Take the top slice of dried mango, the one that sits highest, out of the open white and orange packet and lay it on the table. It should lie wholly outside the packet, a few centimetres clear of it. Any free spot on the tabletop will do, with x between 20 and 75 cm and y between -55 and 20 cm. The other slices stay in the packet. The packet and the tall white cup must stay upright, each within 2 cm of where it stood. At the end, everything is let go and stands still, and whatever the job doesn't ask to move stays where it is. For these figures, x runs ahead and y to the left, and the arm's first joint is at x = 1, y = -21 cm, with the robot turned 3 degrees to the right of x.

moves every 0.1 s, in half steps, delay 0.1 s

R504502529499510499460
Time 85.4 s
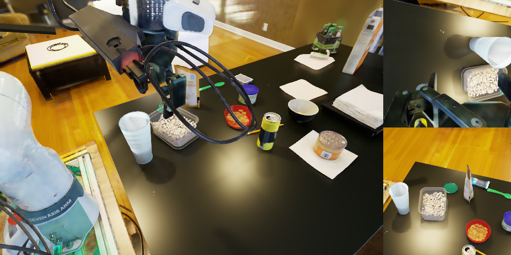C541 R477564339484598513437480575087e376484289

R508504557497520500460
R515506597494532500460
R519508626492542500460
R524510648490550501460
R529510663490556501460
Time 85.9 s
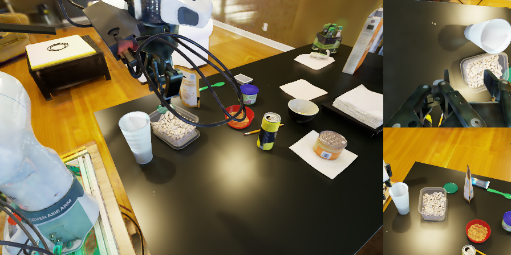C541 R478564352488598513450482585048e379481293

R534508672490558501460
R537506675490560504467
R538506679490560504477
R539506680490562504487
R539508683491562505500
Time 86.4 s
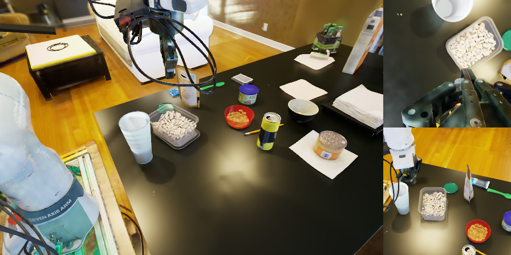C541 R482566381495599511483489598001e391474305

R537508685493562504500
R539508686493562504500
R542508683493562504500
R548510681490562504500
R550510681489562502500
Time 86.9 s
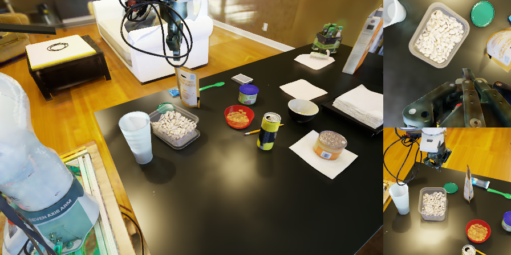C541 R485568413498600508521493597000e410470321

R550510678490562501500
R548512675490560504500
R540510658491554505500
R535508641491548505500
R530504613490540504500
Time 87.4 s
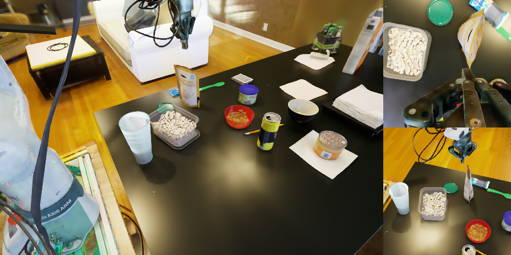C541 R491570443501600504554496584000e431475338

R525502593490534504500
R520498560491522502500
R515496535493514501500
R513494515493508501500
R510492505494504500500
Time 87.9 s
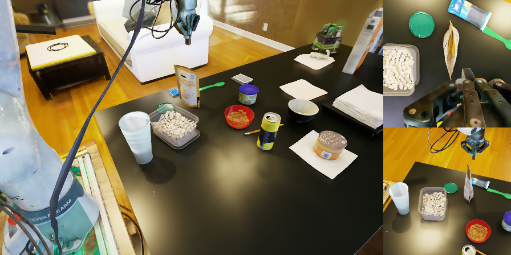C541 R494572457500600502567498574000e441482349

R507490502494504500500
R506492500494502500500
R503494500
R504498502
hold
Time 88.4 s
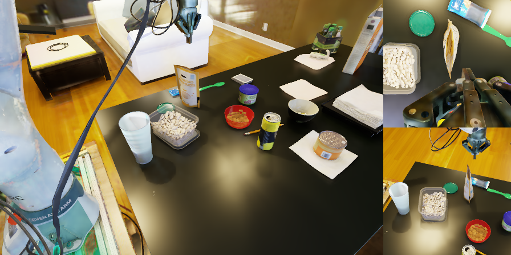C541 R495570457500600500568500574000e442483350

hold
hold
hold
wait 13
R496516498510500491500
R493532498519502483500
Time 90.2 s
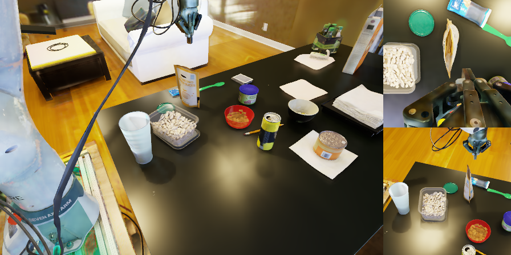C541 R495571457500600500568500573000e442484350

R490556495531502469500
R487572482537504461500
R483582472539506459500
R479582462540506461500
R478578461533504470500
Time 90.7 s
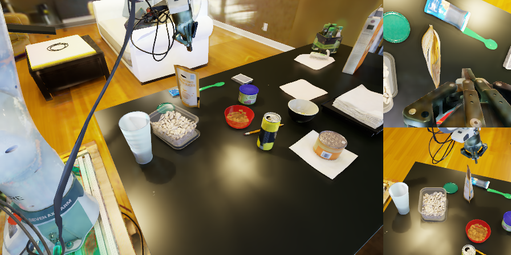C541 R495581461519596519566473571000e437480346

R475572461525504480500
R479554468516504488500
R481538476512504495500
R487518485507502499500
R490506492506502500500
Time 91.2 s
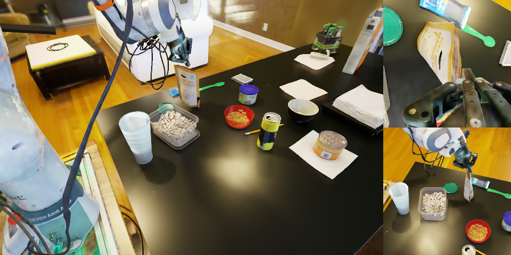C541 R493594456530591529562458566000e435478344

R492500497506502500500
R493498498506502500500
R493498498506500500500
R494498497
R495500494
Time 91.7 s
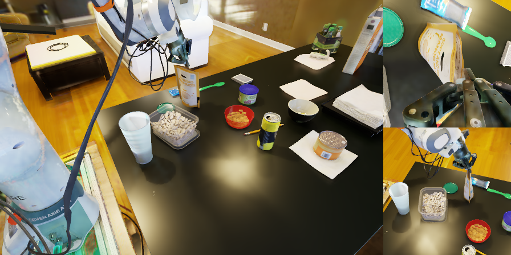C541 R492594456530591530562458566000e435478344

R495500494
R496500496
hold
hold
hold
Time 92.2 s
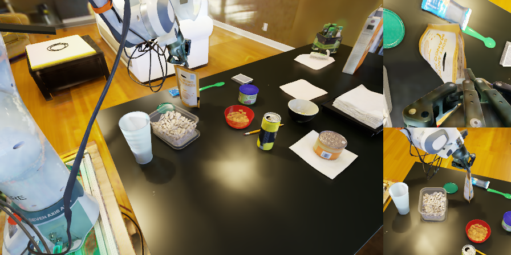C541 R491594455530590531563457565000e434478344

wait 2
R500504500
R497506497
R496508496
R495510494
R495512494
R495512494
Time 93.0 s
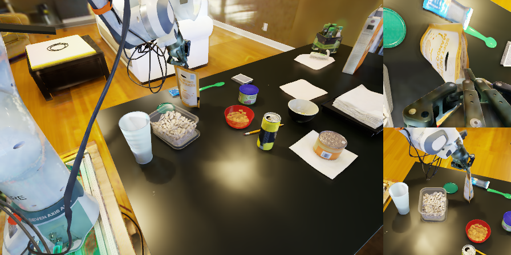C541 R491595454530590531562457565000e434478344

R495512494
R495514494
R496512496
R496508498
R497506500
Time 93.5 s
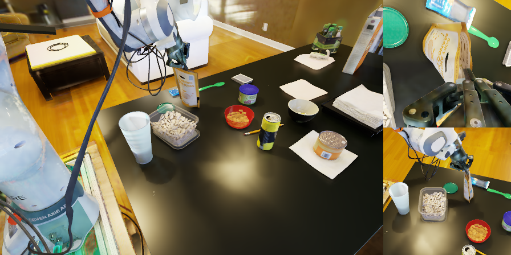C541 R490596453530590531562457565000e434478344

R499504501
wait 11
R501506501493500507500
R500510500485500513500
R500512500478500520500
R501510504472498525500
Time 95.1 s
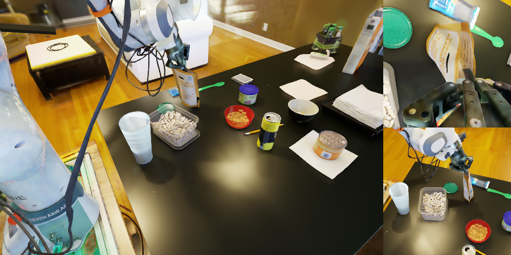C541 R490598452528592528565460565000e435478344

R503510506472500528533
R503510506473504530533
R501510507476506527530
R498508507480506526520
R494504508486504521511
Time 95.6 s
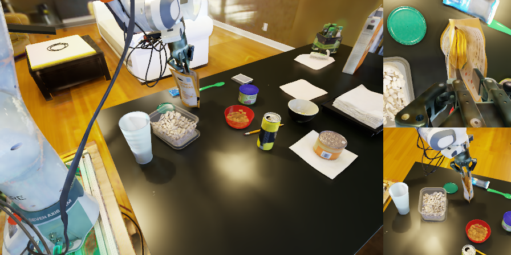C541 R490600451517598513572479566026e438480347

R493502507492504515500
R493498507494500511500
R490496504495500510500
R490494504495498510500
R490492504497498508500
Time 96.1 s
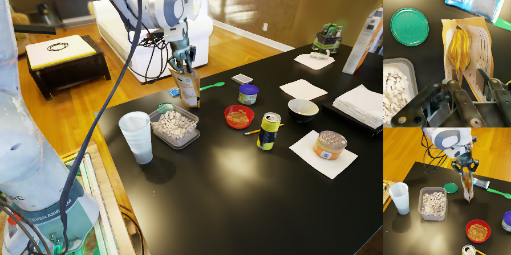C541 R490601451513599509575485564032e440482349

R493494504498498507500
R497496503
hold
hold
hold
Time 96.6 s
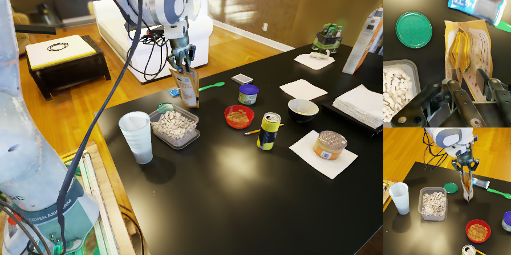C541 R489600452509599508575488565032e441482349

hold
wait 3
R501508499499500501500
R500518497497500503500
R500524500
R501526501
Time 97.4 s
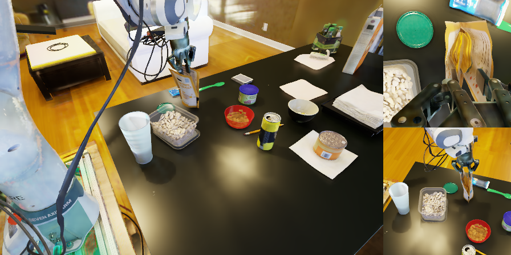C541 R489602452508599507575489565032e441483350

R503524503
R506518503
R508514506
R511514509
R512516511
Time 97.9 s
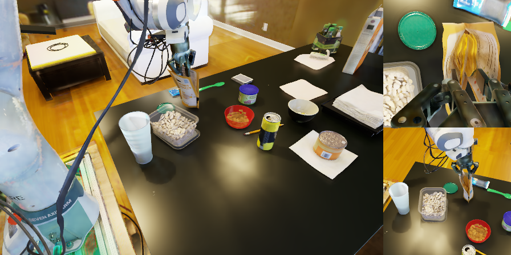C541 R488605452507600506575491565032e443484351

R512514508502500496467
R512512508502500496467
R511508506502500496470
R511506506502500496481
R511506503502500496491
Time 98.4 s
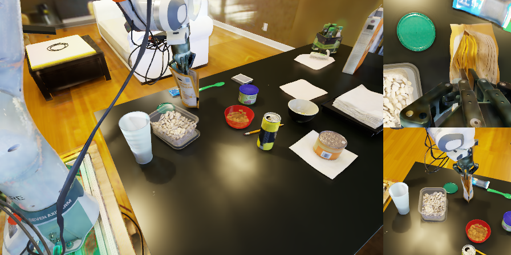C541 R489606452506600506576492565006e444485352

R511506503
R510506505
R508506503
R504506502
R503504500
